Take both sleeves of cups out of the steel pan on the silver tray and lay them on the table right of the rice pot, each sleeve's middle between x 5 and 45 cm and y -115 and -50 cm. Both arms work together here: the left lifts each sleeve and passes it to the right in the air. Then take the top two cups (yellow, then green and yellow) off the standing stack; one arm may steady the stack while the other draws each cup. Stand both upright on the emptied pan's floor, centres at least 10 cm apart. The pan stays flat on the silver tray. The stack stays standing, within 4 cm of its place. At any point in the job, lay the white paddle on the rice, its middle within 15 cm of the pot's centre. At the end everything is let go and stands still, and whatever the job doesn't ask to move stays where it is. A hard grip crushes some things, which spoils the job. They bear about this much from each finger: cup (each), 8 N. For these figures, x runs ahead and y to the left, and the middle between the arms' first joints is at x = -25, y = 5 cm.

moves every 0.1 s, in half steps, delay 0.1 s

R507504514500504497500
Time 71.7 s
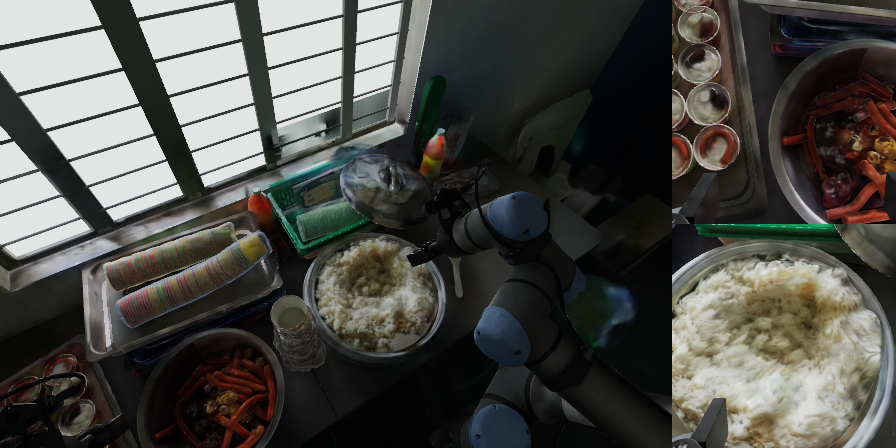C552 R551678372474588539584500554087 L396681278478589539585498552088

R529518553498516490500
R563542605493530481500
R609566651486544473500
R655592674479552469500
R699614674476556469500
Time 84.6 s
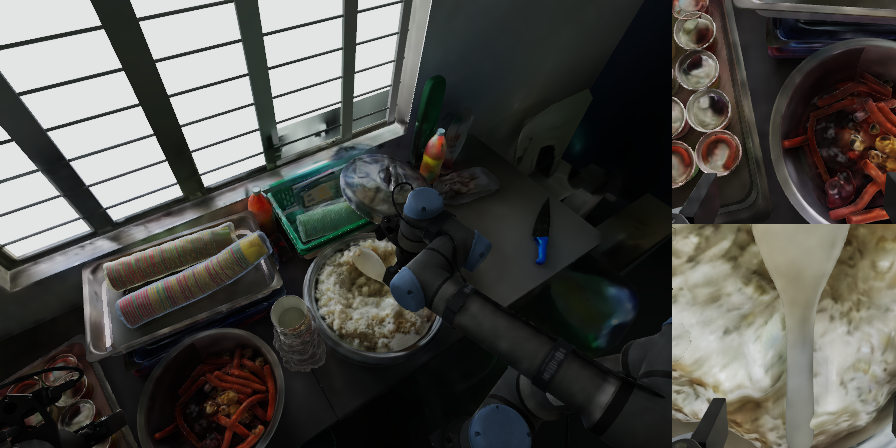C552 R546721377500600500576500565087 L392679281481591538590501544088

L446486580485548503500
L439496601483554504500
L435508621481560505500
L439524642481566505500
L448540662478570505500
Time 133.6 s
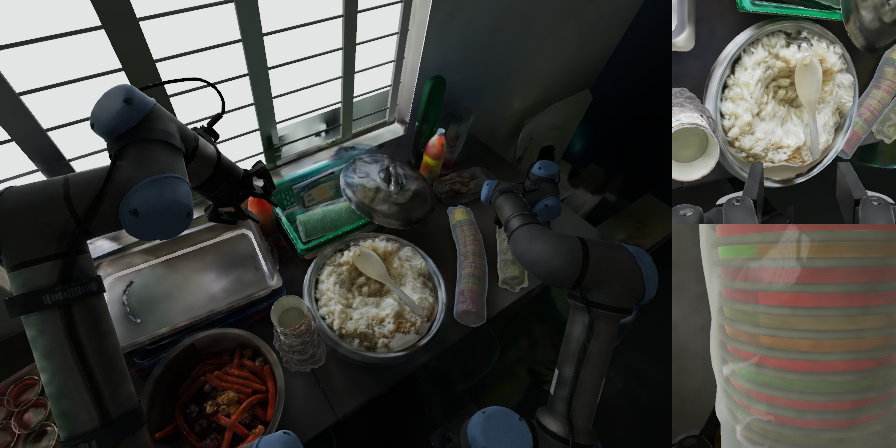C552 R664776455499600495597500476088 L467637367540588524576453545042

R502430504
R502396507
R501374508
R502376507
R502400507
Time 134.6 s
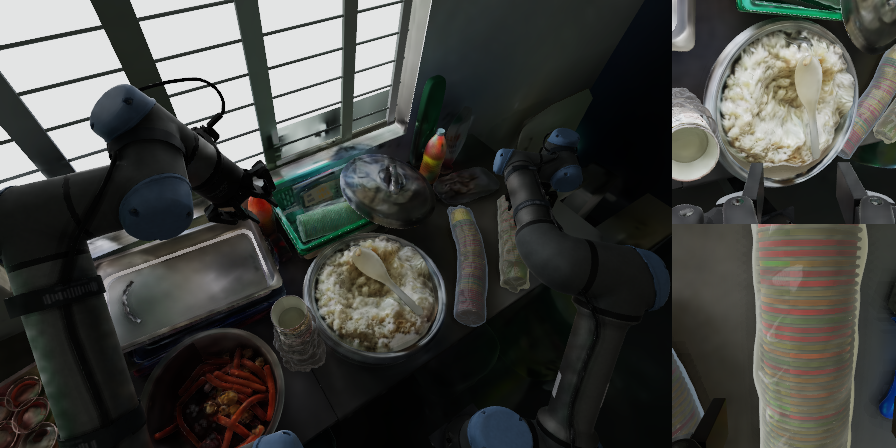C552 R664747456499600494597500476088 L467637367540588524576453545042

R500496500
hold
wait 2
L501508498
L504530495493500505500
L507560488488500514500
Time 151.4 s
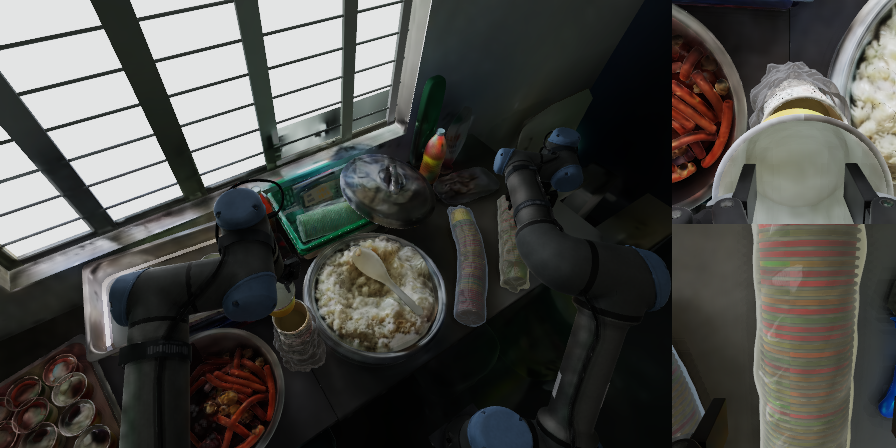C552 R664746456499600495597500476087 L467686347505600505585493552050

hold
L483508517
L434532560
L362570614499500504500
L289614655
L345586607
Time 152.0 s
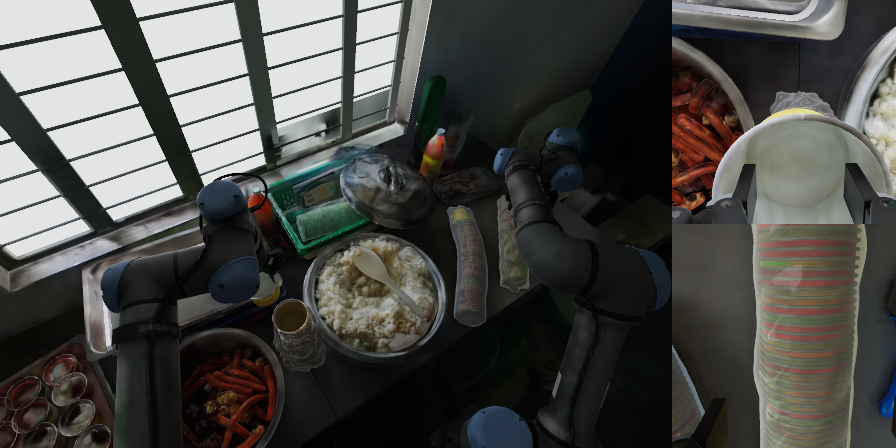C552 R664746456499600495597500476087 L447697363503600504586495551050

L313610605497500503500
L273640600496500505500
L293628588
L299636559496500502500
L302640540496500502500
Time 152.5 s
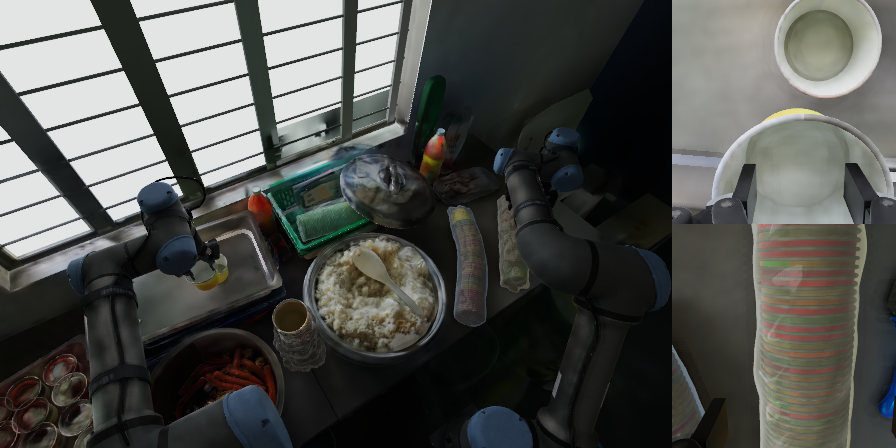C552 R664746456499600495597500476087 L407722383501600502586498551050

L321626533
L368600512
L415564505499500502500
L426554504
L482514500
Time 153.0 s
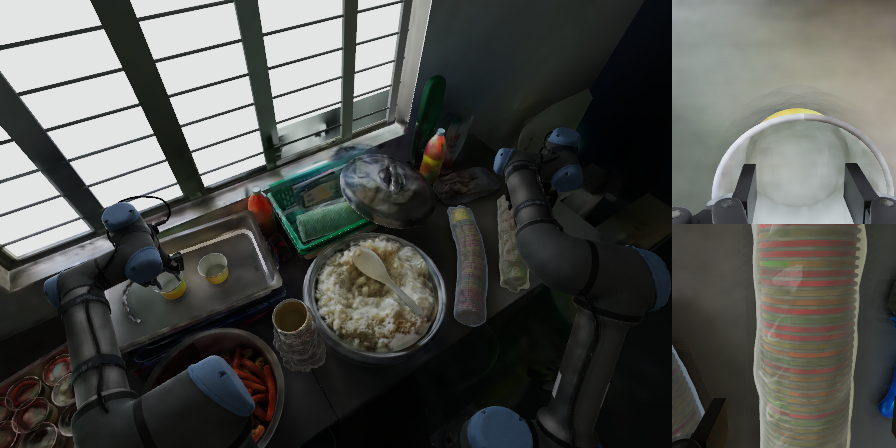C552 R664746456499600495597500476087 L374746388500600500586500552050

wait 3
L498504499
L500508500
L500508500
L500506500
L501504498500500500492
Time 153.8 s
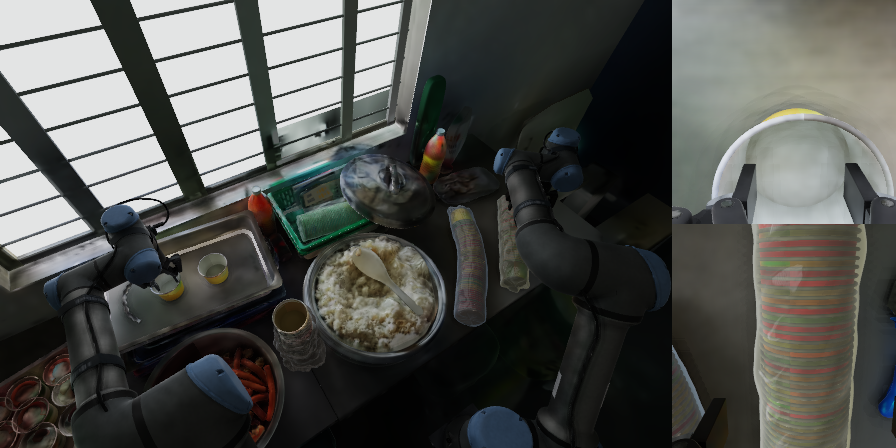C552 R664746456499600495597500476087 L374746388500600500586500552050

L501504498500500500492
L501470498498500499492
L500434500
L500404500500500500508
L501400498500500500508
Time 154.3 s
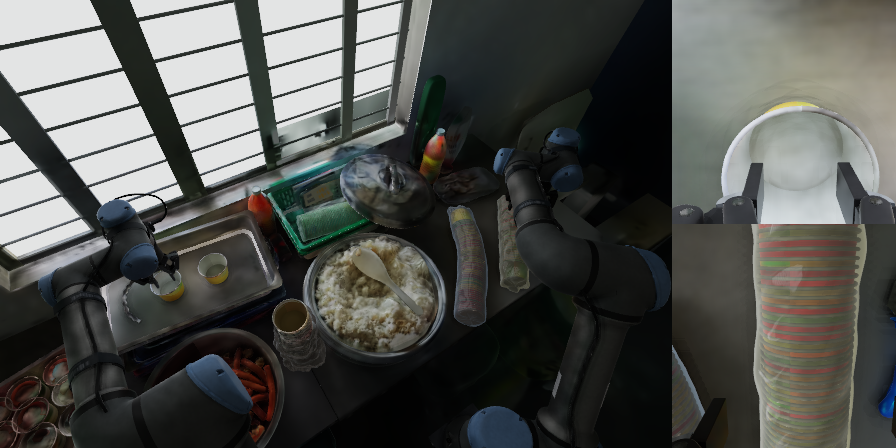C552 R664746456499600495597500476087 L374738387500600499586500552042

L500392500502500501523
L500392500500500500515
L500406500500500500537
L500416500500500500524
L501456498500500500521
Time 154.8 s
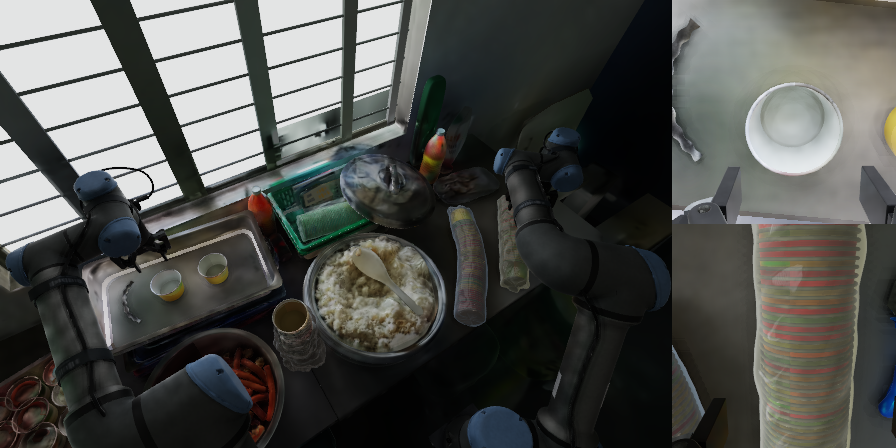C552 R664746456499600495597500476087 L374715388500600500586500552080

L501482498500500500508
L501504498
hold
hold
hold
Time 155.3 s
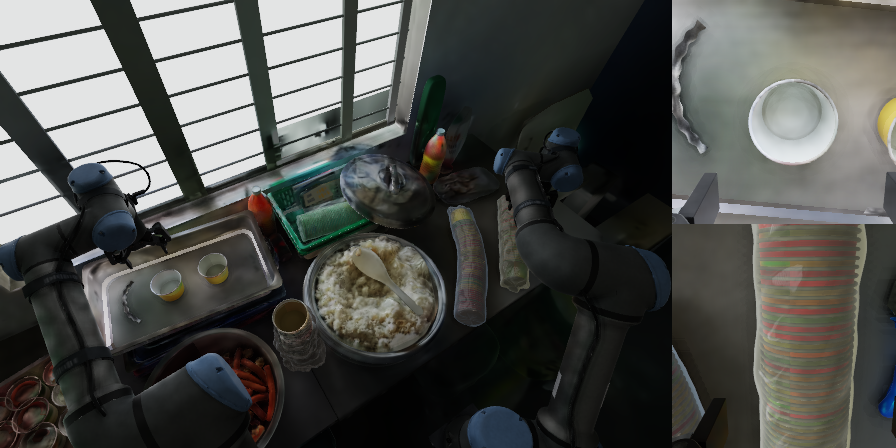C552 R664746456499600495597500476087 L374713387500600500586500552088

hold
hold
hold
hold
hold
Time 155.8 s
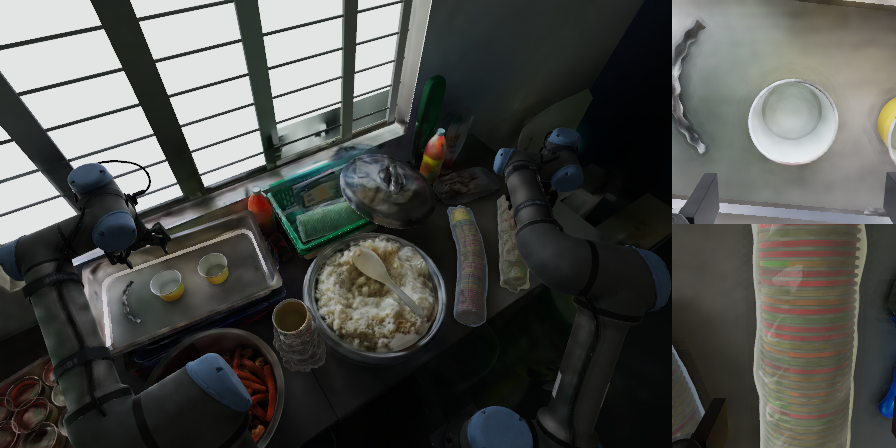C552 R664746456499600495597500476087 L374713387500600500586500552088

hold
hold
hold
hold
hold
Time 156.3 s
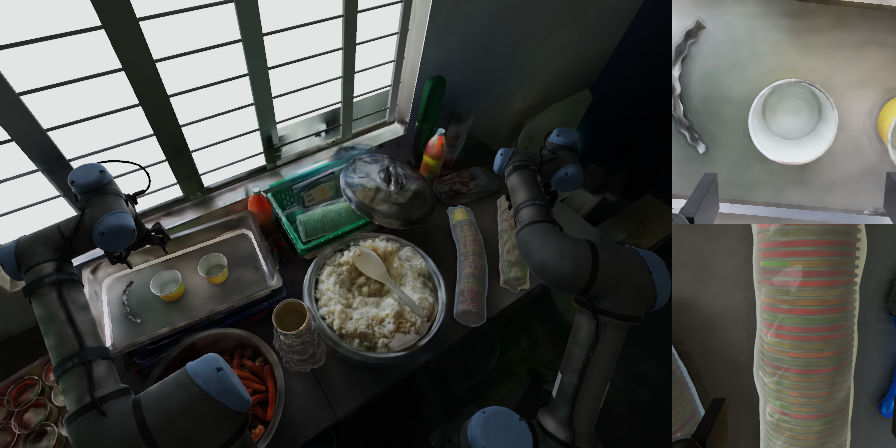C552 R664746456499600495597500476087 L374713387500600500586500552088

done
